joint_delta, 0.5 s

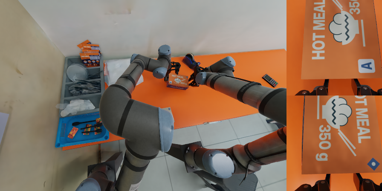R joints -100 -112 -112 -42 109 -81, 539 -438 53, 11 32 -94, 95 -31 0, 41. L joints -118 -138 -66 -62 71 80, 596 -256 56, -11 -32 -94, -95 31 0, 40. Camera 190 88 777, 37 -15 -92, -18 -98 9

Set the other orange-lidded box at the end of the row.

R492521472490505450499 L485545408566501445501
